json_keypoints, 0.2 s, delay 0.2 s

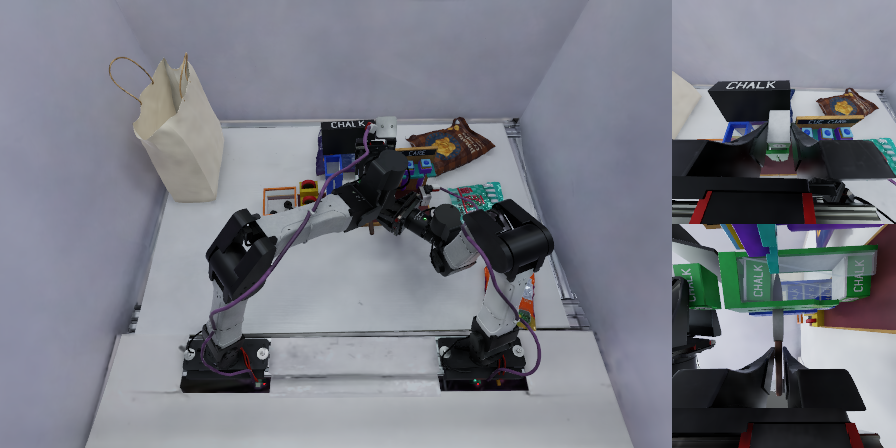R 335 -57 142, 64 77 -3, -4 0 -100, 12. L 425 -46 261, 99 4 -13, 4 -100 1, 31. Camera -171 40 954, 49 0 -87, -1 -100 0
{"right": {"points": [258.7, -149.5, 145.4, 335.9, -57.2, 158.3, 334.7, -57.2, 126.5]}, "left": {"points": [306.2, -50.3, 277.1, 426.1, -71.3, 261.2, 424.0, -19.9, 260.7]}}

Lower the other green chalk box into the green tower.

{"right": {"points": [258.5, -149.6, 145.3, 335.5, -57.3, 152.2, 334.7, -57.3, 132.2]}, "left": {"points": [309.3, -45.9, 265.4, 429.0, -57.9, 248.6, 426.8, -19.9, 248.6]}}
